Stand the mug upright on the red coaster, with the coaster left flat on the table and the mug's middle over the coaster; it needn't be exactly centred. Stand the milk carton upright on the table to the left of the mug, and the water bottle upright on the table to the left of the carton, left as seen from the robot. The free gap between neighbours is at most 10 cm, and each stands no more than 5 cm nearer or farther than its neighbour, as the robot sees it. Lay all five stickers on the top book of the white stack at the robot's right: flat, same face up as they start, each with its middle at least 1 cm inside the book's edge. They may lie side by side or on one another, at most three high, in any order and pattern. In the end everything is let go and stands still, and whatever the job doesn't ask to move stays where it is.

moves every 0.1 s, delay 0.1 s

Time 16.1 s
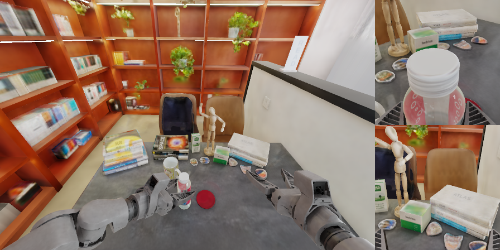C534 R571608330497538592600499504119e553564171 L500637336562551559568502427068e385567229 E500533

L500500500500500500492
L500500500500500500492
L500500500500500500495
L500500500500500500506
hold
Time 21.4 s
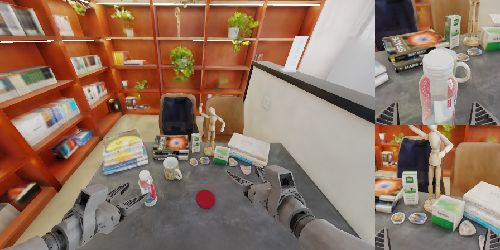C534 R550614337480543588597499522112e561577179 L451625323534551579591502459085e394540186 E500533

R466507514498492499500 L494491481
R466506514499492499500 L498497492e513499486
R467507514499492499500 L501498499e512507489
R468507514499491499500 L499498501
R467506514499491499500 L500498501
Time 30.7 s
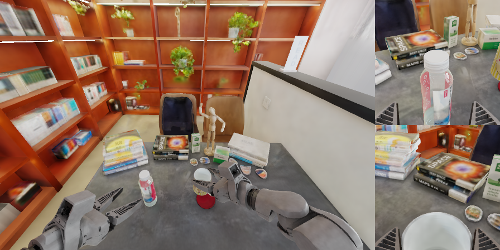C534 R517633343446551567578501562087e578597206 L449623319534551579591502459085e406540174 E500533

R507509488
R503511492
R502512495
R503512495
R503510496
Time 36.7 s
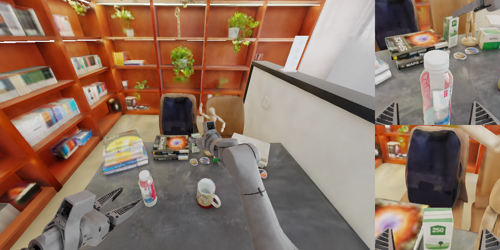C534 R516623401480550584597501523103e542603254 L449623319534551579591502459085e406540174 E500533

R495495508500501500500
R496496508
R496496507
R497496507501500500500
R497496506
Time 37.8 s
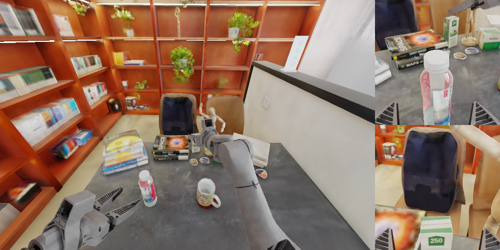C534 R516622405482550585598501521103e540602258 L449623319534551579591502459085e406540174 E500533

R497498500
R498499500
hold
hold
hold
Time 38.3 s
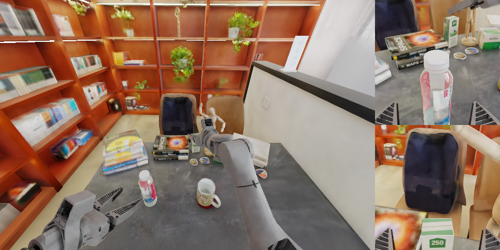C534 R515622405481550585598501522103e541602258 L449623319534551579591502459085e406540174 E500533

hold
R498508511500498500493
R496516523500496500493
R498517528500497500486
R499513525500499500488
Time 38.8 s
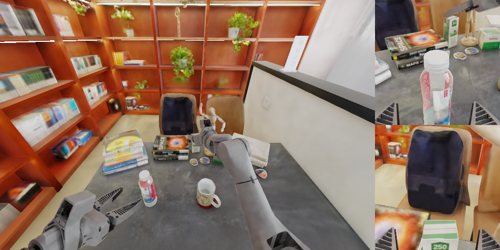C534 R513627412478550584597501525090e542601262 L449623319534551579591502459085e406540174 E500533

R497510521500500501492
R498505512
R498503510
R498505510
R498505511
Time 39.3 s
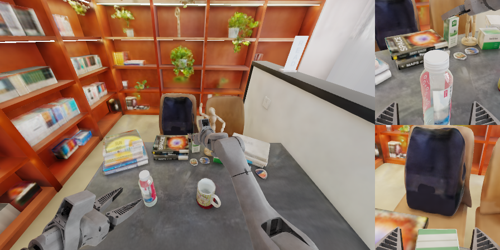C534 R512631419478550584597501525083e543600268 L449623319534551579591502459085e406540174 E500533

R498503509e504498508
R499502507e505499507
R502502506
R500503506
R499503506
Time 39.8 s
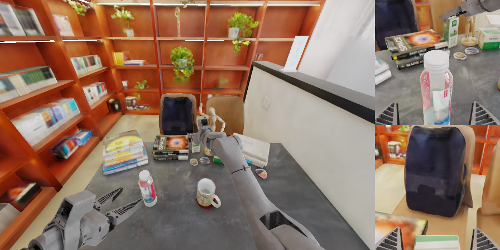C534 R512632422478550584597501525083e543599271 L449623319534551579591502459085e406540174 E500533

R498502505
R498501504
R499500502
hold
hold
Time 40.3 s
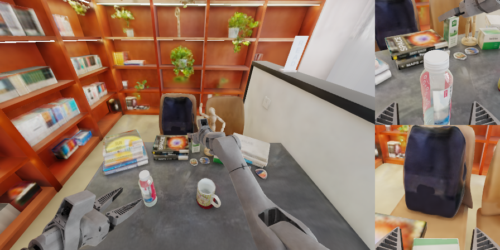C534 R511633423478550584597501525083e543598272 L449623319534551579591502459085e406540174 E500533

hold
R499499500500500500495
R499499500500500500495
R499500500500500500490
R500500500500500500490
R500500500500500500490
R500500500500500500490
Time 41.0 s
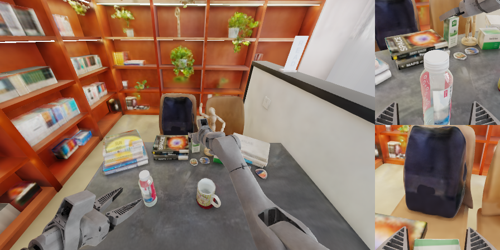C534 R511633423478550584597501525067e543598272 L449623319534551579591502459085e406540174 E500533

R500500500500500500490
R500500500500500500490
R500500500500500500490
R500500500500500500490
R500500500500500500495
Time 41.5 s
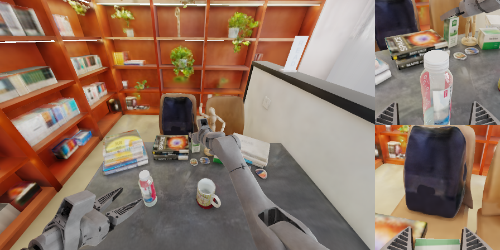C534 R511633423478550584597501525057e543598272 L449623319534551579591502459085e406540174 E500533

R500500500500500500495
R500500500500500500495
R500500500500500500505
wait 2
R502491490500499500500
R505481480
R506483470500496500500
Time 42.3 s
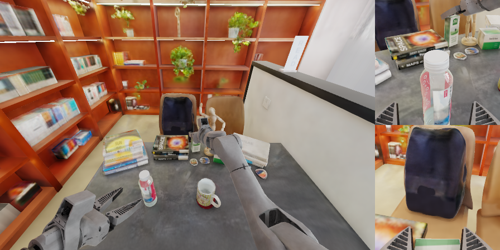C534 R512628420477550584597501526057e545600270 L449623319534551579591502459085e406540174 E500533

R506490465500494500500
R508496463499493499500
R508499463499492499500
R508499463500492500500
R507500462500492500500
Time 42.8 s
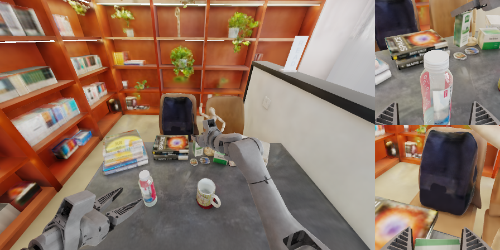C534 R515624403467549580593501538057e555604260 L449623319534551579591502459085e406540174 E500533

R500500461499491500500
R497500462499491499500
R492500464500492499500
R488501465500492499500
R482501466500492500500
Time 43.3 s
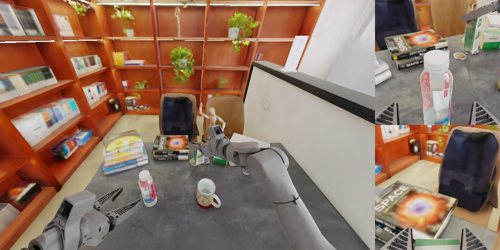C534 R513623388456550575587501550057e565607251 L449623319534551579591502459085e406540174 E500533

R479501466499492500500
R478500467499491500500
R479500467500491500500
R480501467500492500500
R479500467500492500500
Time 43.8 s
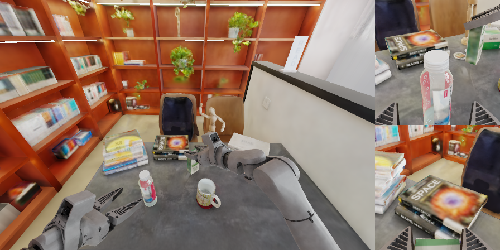C534 R503622372446550568579501562057e571607243 L449623319534551579591502459085e406540174 E500533

R478499468500492500500
R479499468500491500500
R479501467500491500500
R480502467500492500500
R480505466499492501500
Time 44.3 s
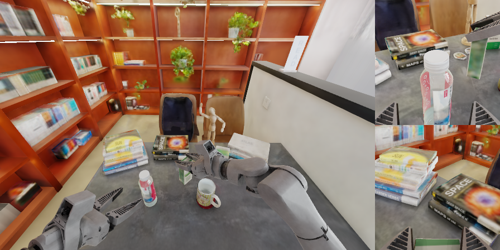C534 R492622355437550559568500573057e577606237 L449623319534551579591502459085e406540174 E500533

R482506466500491500500e518495487
R489505478500494500500e515496493
R492506482500496500500
R492507482500496500500
R490508479500495500500
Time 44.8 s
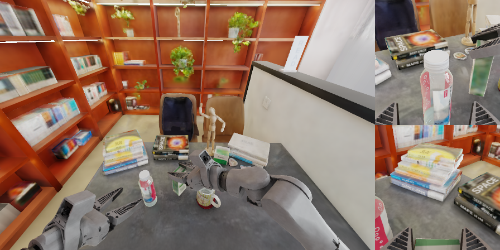C534 R486625344431550552561501580057e582604232 L449623319534551579591502459085e406540174 E500533

R494505487500497500500
R497507493
R498509496
R499512496500499500500
R500510497
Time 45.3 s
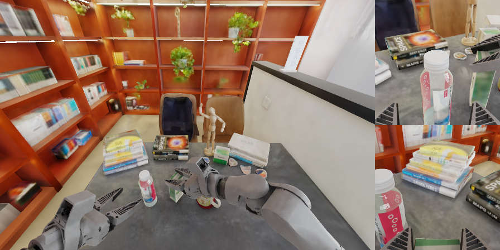C534 R484628340429550550558501581057e584603229 L449623319534551579591502459085e406540174 E500533

R500508497
R499507496
R500507497
R500507498500499499500
R500507498
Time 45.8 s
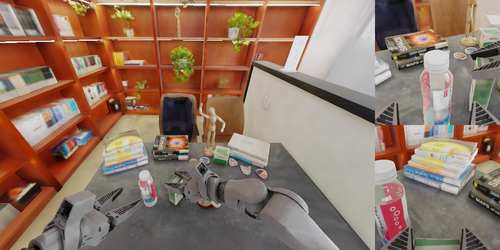C534 R483632339429550549557501582057e585603227 L449623319534551579591502459085e406540174 E500533

R500504499
hold
hold
hold
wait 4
R500500499500500500518
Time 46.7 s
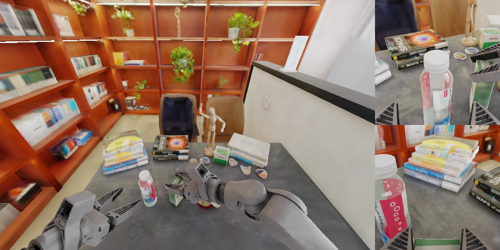C534 R483633339429550549557501582057e585603227 L449623319534551579591502459085e406540174 E500533

R500500500500500500518
R500500500500500500512
hold
hold
hold
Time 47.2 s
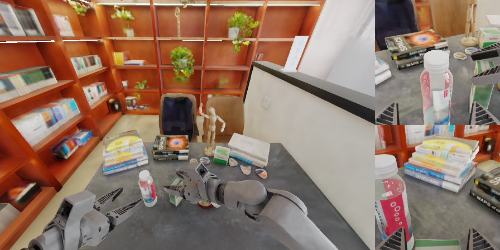C534 R483633339429550549557501582074e586603227 L449623319534551579591502459085e406540174 E500533

hold
R510494494
R519487487
R523483489498501499500
R523483493496502498500
R522482507496503497500
R519483517496504497500
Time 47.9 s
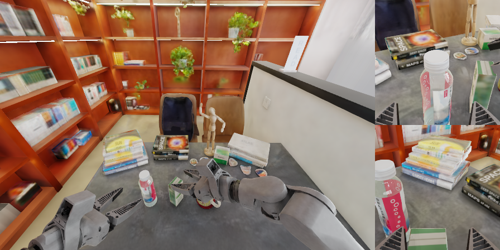C534 R493626336431553549559501581074e588601227 L449623319534551579591502459085e406540174 E500533

R517487528496506496500
R516492531496506496500
R514499533496506496500
R513506533496505496500
R513509533496505495500
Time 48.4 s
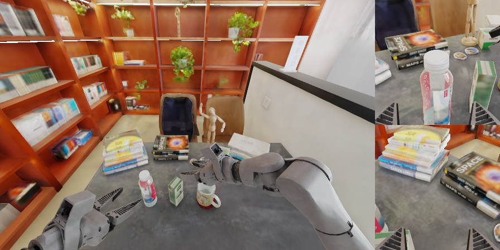C534 R500624347439562550566504575074e583604244 L449623319534551579591502459085e406540174 E500533

R518510536496506494500e523485550
R520512537497507494500e515486545
R520511539498507494500
R515512533496505495500
R512513530496505496500e499489533
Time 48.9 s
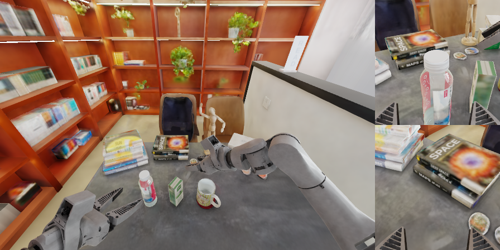C534 R507632362450571550573504568074e588600263 L449623319534551579591502459085e406540174 E500533

R514513532497506495500
R514514531496506495500
R509514526496504496500
R508511523497504497500
R507508520498504498500
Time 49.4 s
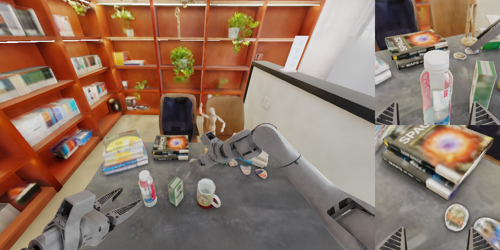C534 R512641374460578548579503562074e586596276 L449623319534551579591502459085e406540174 E500533

R503504512e509490513
R503503509500501499500e513488512
R509502514500502498500
R506502512499502498500
R503502509
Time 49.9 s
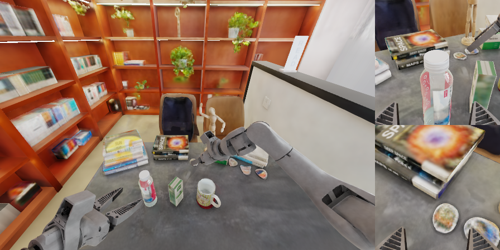C534 R514645379464580547581502559074e587593281 L449623319534551579591502459085e406540174 E500533

R501502506499501499500e511489511
R501501507e515487511
R508496514501503499500
R506498510
R502501506e508490508
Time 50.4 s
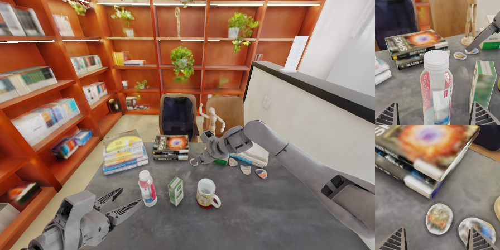C534 R516647382466582547582502557074e590589285 L449623319534551579591502459085e406540174 E500533

R500500504e512488509
R504495508
R503495506
R501497502
R500497501
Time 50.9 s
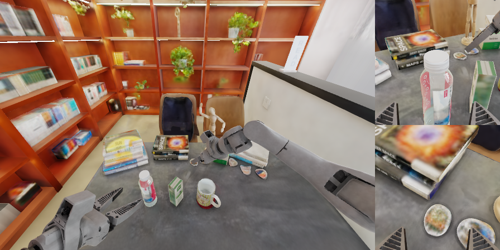C534 R515648383466582547582502557074e593587286 L449623319534551579591502459085e406540174 E500533

R500497502
R500498502
hold
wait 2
R495510507499498499495
R491519513499496499495
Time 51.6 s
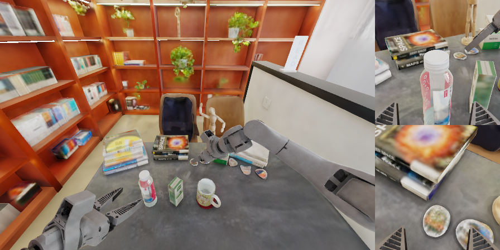C534 R515648383466582546582502557073e592587287 L449623319534551579591502459085e406540174 E500533

R490517517501495500500
R494509514501497500500
R495507511501498500500
R494507510e499494508
R495508508e499494508
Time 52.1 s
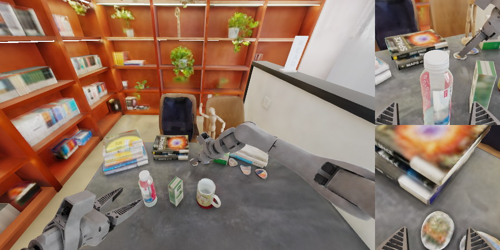C534 R512656388464582544578501562069e590585291 L449623319534551579591502459085e406540174 E500533

R497503510500499500500
R497503507
R497502506
R497503504
R497504504
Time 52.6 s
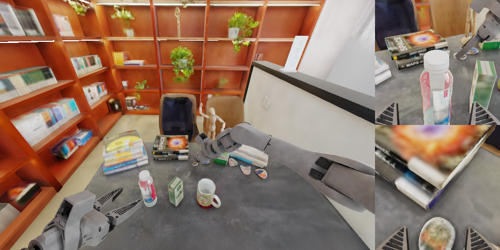C534 R510659391463582543578502563069e589583293 L449623319534551579591502459085e406540174 E500533

R497503504
R497503503
R498502502
hold
hold
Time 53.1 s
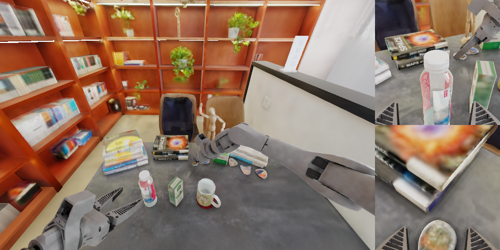C534 R509660392463582543578502563069e588583294 L449623319534551579591502459085e406540174 E500533

hold
R500501501501499500495
R500501501501499500495
R501501500500500500494
R500501500500500500494
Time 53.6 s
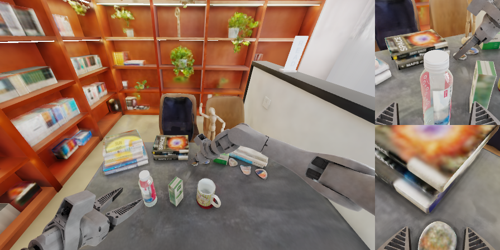C534 R509660393463582544577501564062e588583294 L449623319534551579591502459085e406540174 E500533

R500501500500500500494
R500501500500500500494
R500501500500500500494
R500501500500500500494
R500501500500500500494
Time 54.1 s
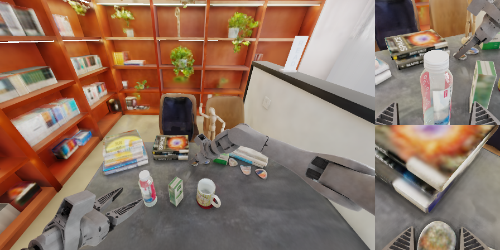C534 R509660393463582544577501563051e588583294 L449623319534551579591502459085e406540174 E500533

R500501500500500500494
R500500500500500500494
R499500499500500500494
R500500499500500500494
R500500500500500500495
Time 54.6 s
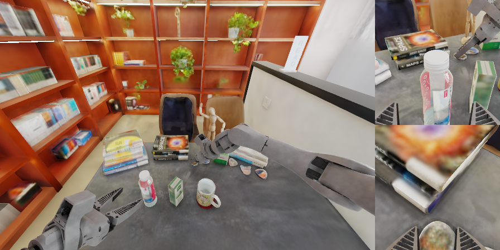C534 R509660393463582544577501563043e588583294 L449623319534551579591502459085e406540174 E500533

R500500500500500500495
R500500500500500500507
R505488495
R511476491
R519474489500502500500
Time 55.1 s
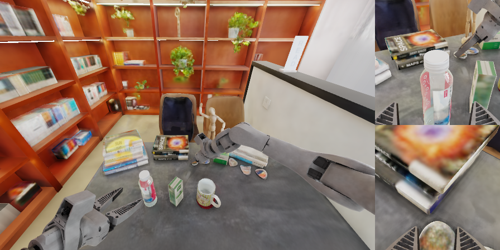C534 R510655391462582544577501564042e590583293 L449623319534551579591502459085e406540174 E500533

R524477488499504500500
R527480486499504500500
R529482486499504499500
R530483487499504499500
R530483489500504499500e526488490
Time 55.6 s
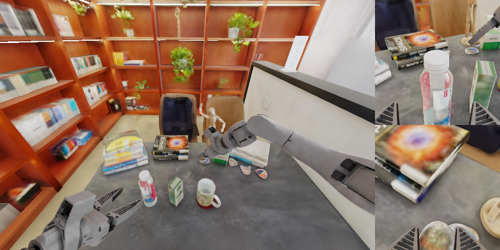C534 R522643386465582546582502558042e600580289 L449623319534551579591502459085e406540174 E500533

R533485493500504499500e527485491
R536483501500505500500
R536481508501505500500
R535486508500505500500
R533490509500505500500
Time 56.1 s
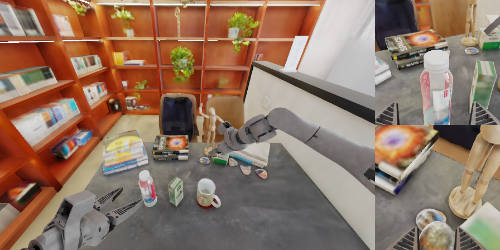C534 R537636386469582549585501552042e609575285 L449623319534551579591502459085e406540174 E500533

R534492512500505500500
R533493514500505500500e513484499
R534491517500505500500e512483501
R534488520501505500500
R534490520501505500500
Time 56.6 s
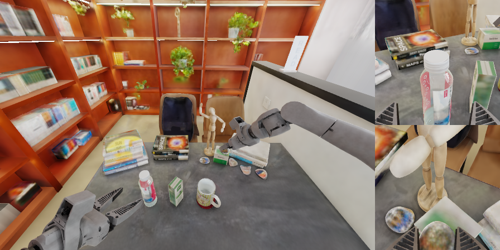C534 R554633393473582550589502545042e615568285 L449623319534551579591502459085e406540174 E500533

R534493520500504500500
R533493522500505500500
R533495522500505500500
R531497521501504500500
R530498522501504500500
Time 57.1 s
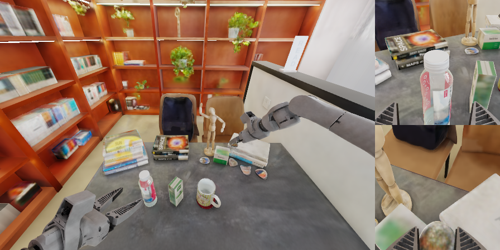C534 R570632402477582552593502538042e615565287 L449623319534551579591502459085e406540174 E500533

R529498523500505500500
R528498525500505500500
R527499525501504500500
R527499525501504500500
R526498525501504501500
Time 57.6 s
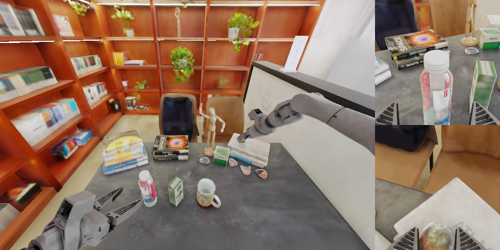C534 R585633413482582554595501531042e613563291 L449623319534551579591502459085e406540174 E500533

R514496517501503501500
R513497516501503500500
R515500516
R515500516500502500500
R509497512
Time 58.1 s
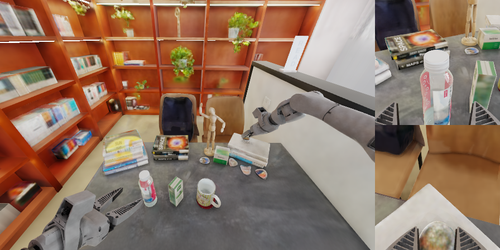C534 R593635420485582554596501526042e610562296 L449623319534551579591502459085e406540174 E500533

R504501508501501501500
R503505506
R503508504
R502508502
R501506502500501500500
